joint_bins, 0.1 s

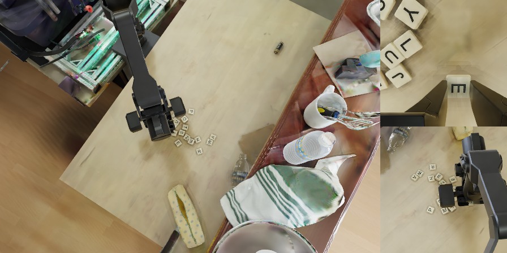R joints -42 109 77 -58 0 -2, 255 -230 38, 0 1 -100, -64 -77 0, 15. Camera 470 -387 905, -12 21 -97, 86 51 1

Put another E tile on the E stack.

135 140 149 119 129 108 36
